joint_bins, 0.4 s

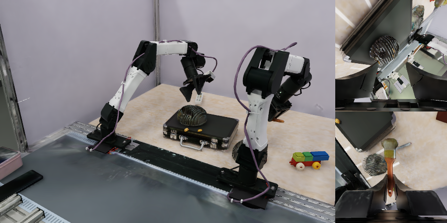R joints -15 85 71 -70 -34 -72, 275 -311 159, 24 51 -83, 86 -50 -7, 18. L joints -25 131 127 -89 41 0, 318 43 166, -31 -57 -76, -29 -70 65, 84. Camera -836 -459 670, 79 44 -42, 49 -87 0

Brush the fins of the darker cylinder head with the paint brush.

134 130 136 113 131 118 0 128 130 132 125 127 128 226
